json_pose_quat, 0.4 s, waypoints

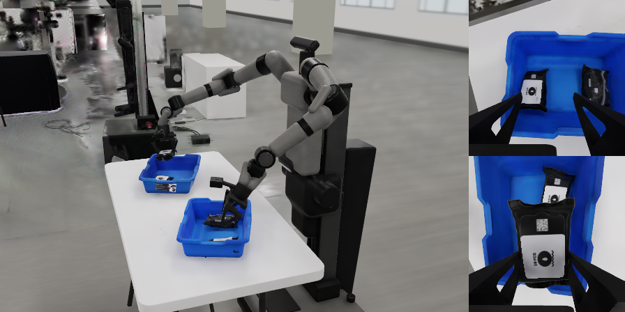R 503 -337 113, 0 35 -94, 92 -36 -13, 65. L 453 344 118, 50 -20 -85, -37 -93 0, 89. Camera 912 1701 854, -32 -88 -34, -94 34 0
{"right": {"position": [0.503, -0.337, 0.113], "rotation": [0.146, -0.820, -0.544, -0.099], "gripper": 0.065}, "left": {"position": [0.453, 0.344, 0.118], "rotation": [0.054, 0.944, -0.178, 0.272], "gripper": 0.089}}

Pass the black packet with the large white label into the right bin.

{"right": {"position": [0.509, -0.361, 0.103], "rotation": [0.055, -0.825, -0.558, -0.071], "gripper": 0.060}, "left": {"position": [0.452, 0.371, 0.104], "rotation": [-0.017, 0.954, -0.171, 0.244], "gripper": 0.090}}
